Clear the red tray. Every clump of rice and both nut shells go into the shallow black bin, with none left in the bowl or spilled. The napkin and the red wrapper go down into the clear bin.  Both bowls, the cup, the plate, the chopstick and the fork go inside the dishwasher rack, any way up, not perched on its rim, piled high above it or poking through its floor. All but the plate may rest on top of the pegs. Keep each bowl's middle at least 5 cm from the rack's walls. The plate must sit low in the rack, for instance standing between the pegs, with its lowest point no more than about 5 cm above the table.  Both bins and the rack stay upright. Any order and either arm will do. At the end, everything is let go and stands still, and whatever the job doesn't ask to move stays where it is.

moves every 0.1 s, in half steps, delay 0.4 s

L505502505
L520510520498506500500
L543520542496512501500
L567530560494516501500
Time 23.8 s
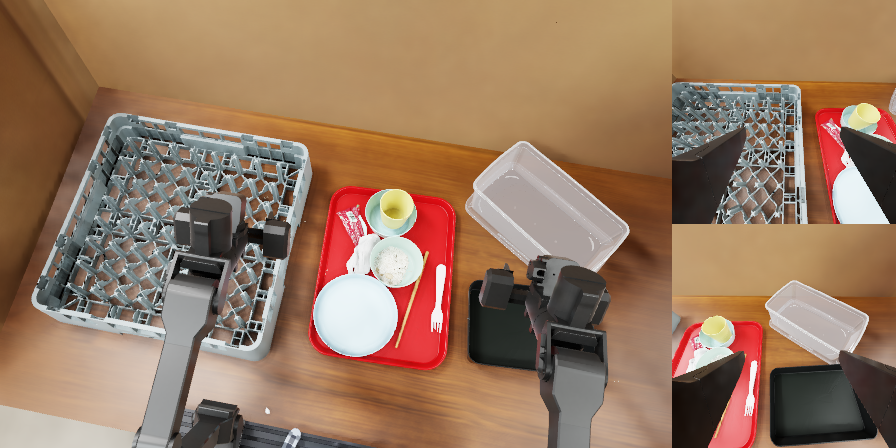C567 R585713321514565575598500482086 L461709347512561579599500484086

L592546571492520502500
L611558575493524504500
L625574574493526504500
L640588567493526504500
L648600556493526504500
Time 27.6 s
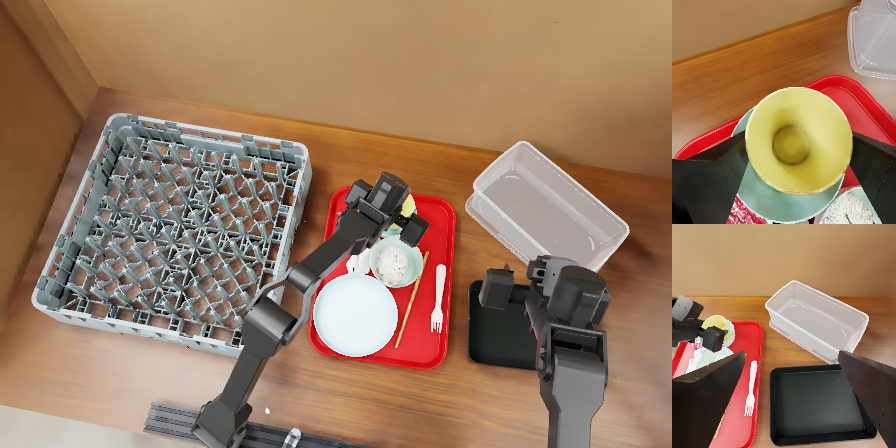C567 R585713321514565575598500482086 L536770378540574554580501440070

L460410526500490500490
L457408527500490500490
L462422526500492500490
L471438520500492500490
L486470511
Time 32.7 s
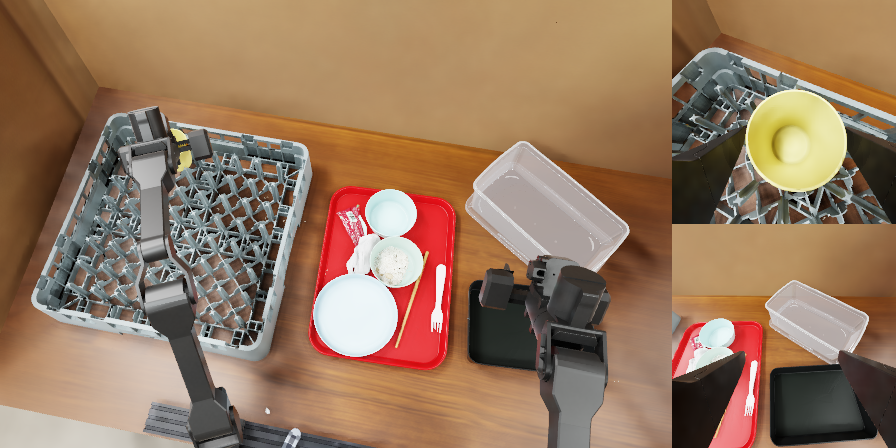C567 R585713321514565575598500482086 L408755408484575565597500525087

L509418486502502502500
L520410490511504502500
L534406497517508503500
L542408504519510502500
L546410507521510502500
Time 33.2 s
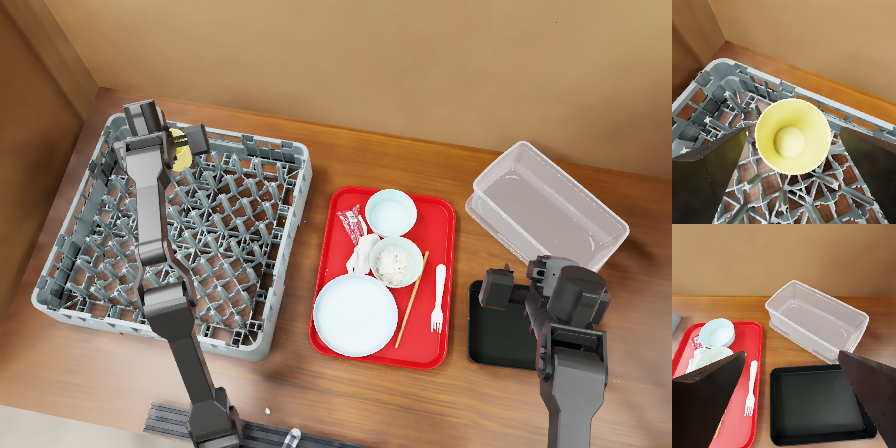C567 R585713321514565575598500482086 L408746406484574565597500525086

L538424505519508502500
L529440504515506501500
L515468501508504500500
L504490499
hold
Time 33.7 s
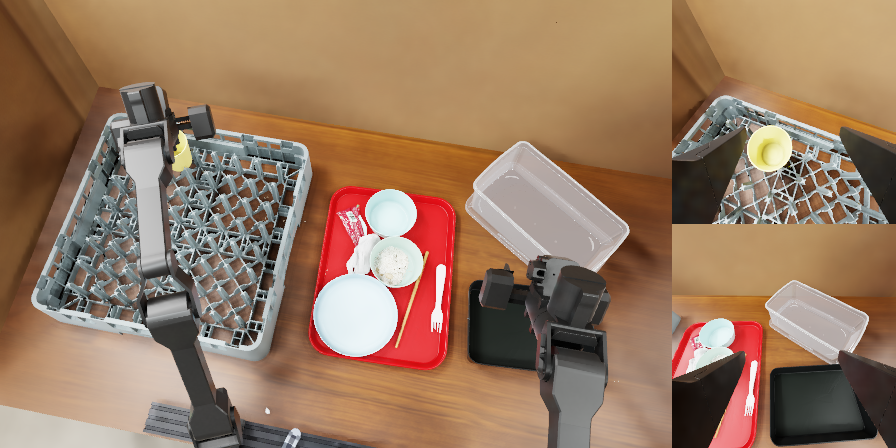C567 R585713321514565575598500482086 L417723406487564576598499518086

hold
hold
hold
L524510505498504500500
L587542515493518495500
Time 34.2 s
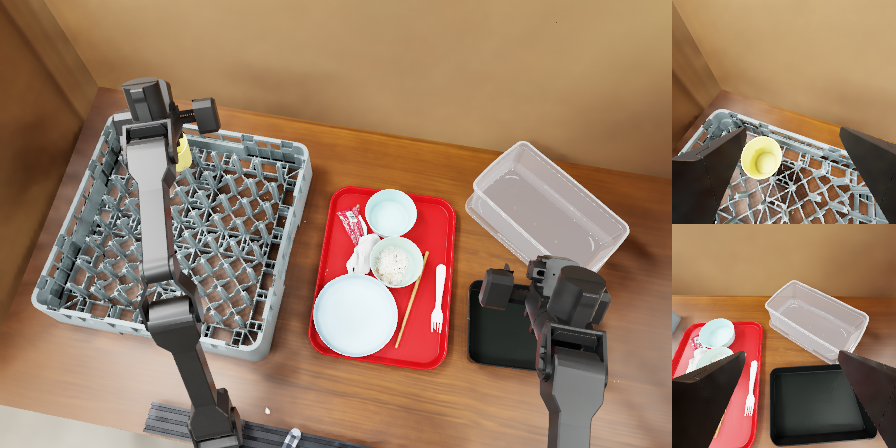C567 R585713321514565575598500482086 L420717407488560579599498516086

L671580518486534491500
L744616505479550488500
L785636475473558489500
L797642437471562490500
L679586449482538493500
L659582431483534495500
L671588408481538496500
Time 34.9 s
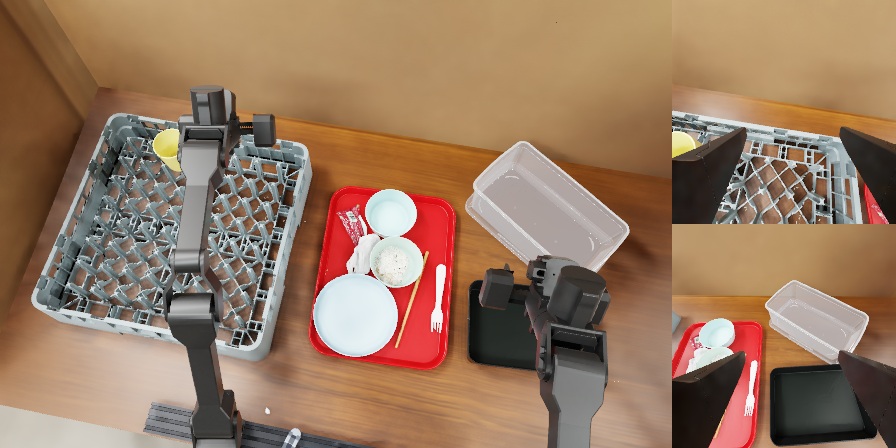C567 R585713321514565575598500482086 L457734408512568572599493490085

L682594390479542498500
L614562420485528499500
L533522471494508499500
L504502497
hold
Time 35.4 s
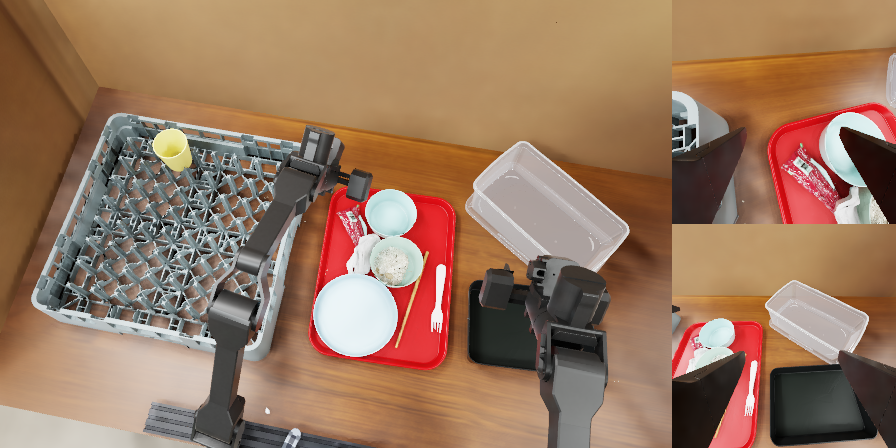C567 R585713321514565575598500482086 L509760388540578548588482455086

hold
hold
hold
hold
L500512502500500500460
